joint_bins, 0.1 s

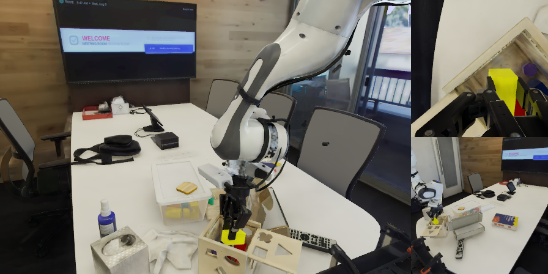R joints 33 27 -1 -135 41 154 85, 394 279 153, -17 24 -96, 98 -2 -18, 29. Camera -110 582 643, 86 -38 -34, -40 -91 2

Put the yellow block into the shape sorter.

127 131 130 129 130 131 126 0
